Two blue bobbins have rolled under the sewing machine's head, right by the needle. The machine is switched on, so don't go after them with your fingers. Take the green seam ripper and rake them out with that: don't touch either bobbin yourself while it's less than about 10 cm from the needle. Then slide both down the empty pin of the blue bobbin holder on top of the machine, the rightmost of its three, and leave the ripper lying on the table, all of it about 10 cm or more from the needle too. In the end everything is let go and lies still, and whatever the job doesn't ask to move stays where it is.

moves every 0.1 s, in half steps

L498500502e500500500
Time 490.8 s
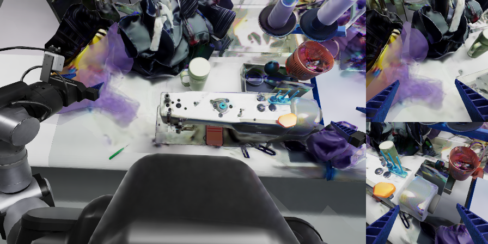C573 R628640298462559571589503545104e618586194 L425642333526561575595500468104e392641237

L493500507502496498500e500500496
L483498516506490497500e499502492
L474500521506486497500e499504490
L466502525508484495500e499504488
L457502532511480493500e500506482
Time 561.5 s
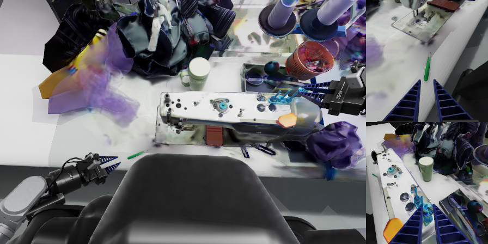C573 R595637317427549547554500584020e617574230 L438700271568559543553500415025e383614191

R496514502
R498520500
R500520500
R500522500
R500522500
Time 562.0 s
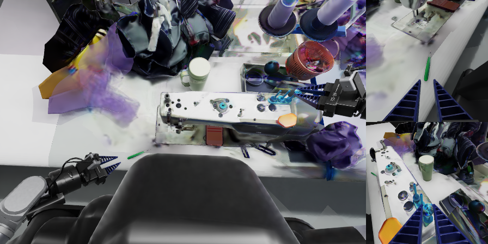C573 R594641318426548547554500584020e616574233 L438700271568559543553500415025e383614191

R502522500
R500520500
R500514500
R500514500
R500518500
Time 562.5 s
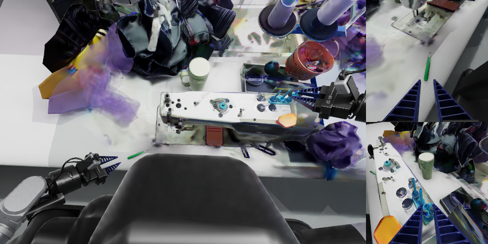C573 R594646318426549547554500584020e616575235 L438700271568559543553500415025e383614191

R502522500
R500520502
R500516502
R500512502
R500510500
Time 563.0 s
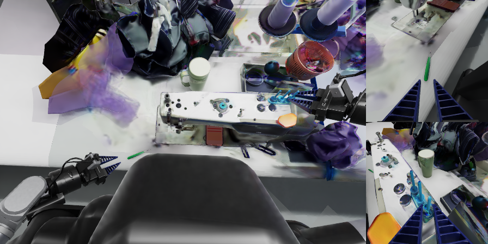C573 R594650318426549547554500584020e616577237 L438700271568559543553500415025e383614191

R500508500
R500510502
R500512502
R500508502
hold
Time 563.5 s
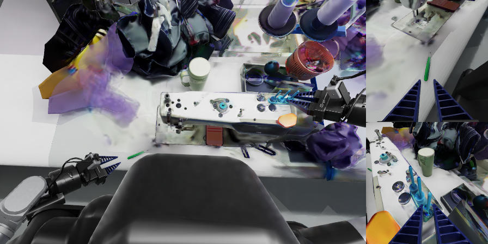C573 R594652318426549547554500584020e616577238 L438700271568559543553500415025e383614191

hold
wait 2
R500498500500500500514
R500498500500500500510
R500500500500500500507
hold
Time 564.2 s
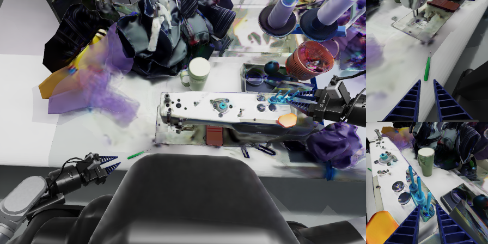C573 R594652318427549547554500584029e616577237 L438700271568559543553500415025e383614191

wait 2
R521472486
R541444472
R554442460
R553450451
R540466460
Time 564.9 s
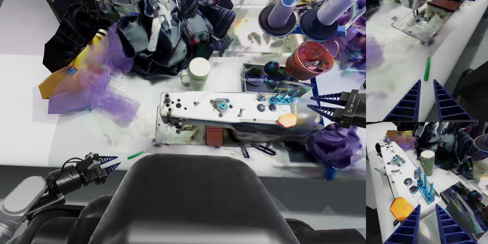C573 R604641309426549547554500584029e618576229 L438700271568559543553500415025e383614191

R526480477
R514488483
R515490484
R511490487
R509492491
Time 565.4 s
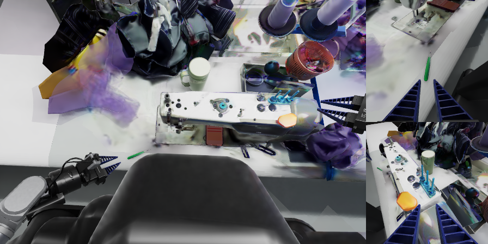C573 R608637304427549547554500584029e618576226 L438700271568559543553500415025e383614191

R507494493
R505494493
R505494491
R505494493
R505494493
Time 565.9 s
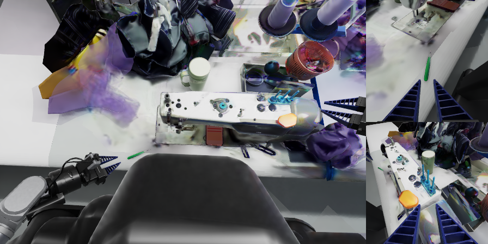C573 R610636303427549547554500584029e619576224 L438700271568559543553500415025e383614191

R504496496
hold
hold
hold
hold
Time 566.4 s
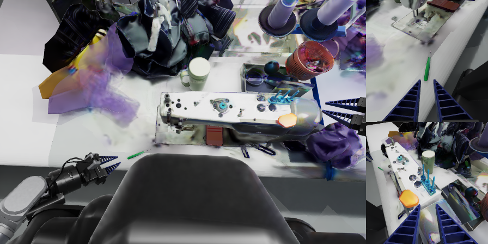C573 R610636303427549547554500584029e619576224 L438700271568559543553500415025e383614191

hold
hold
hold
hold
hold
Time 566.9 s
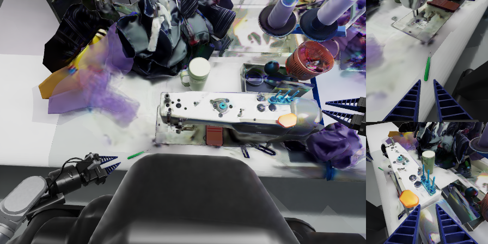C573 R610636302427549547554500584029e619576224 L438700271568559543553500415025e383614191

hold
hold
hold
hold
hold
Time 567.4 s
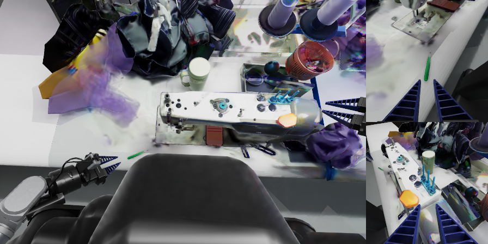C573 R610636302427549547554500584029e619576224 L438700271568559543553500415025e383614191

done
